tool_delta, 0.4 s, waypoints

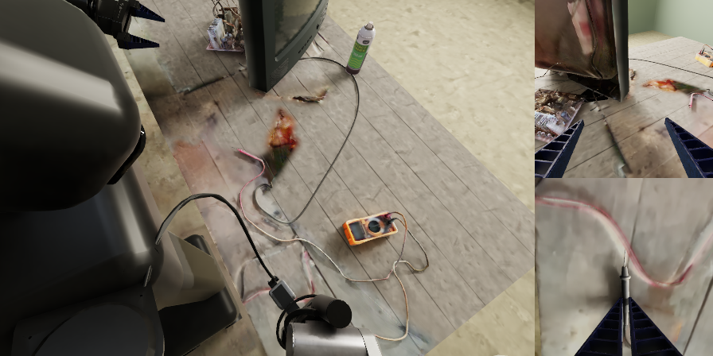R 82 696 -65, -9 99 10, 77 0 64, 10. L -309 474 668, 96 29 2, 3 0 -100, 103. Camera 712, 0 91 41, 100 0 0

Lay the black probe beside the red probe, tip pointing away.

R508504468498500516490
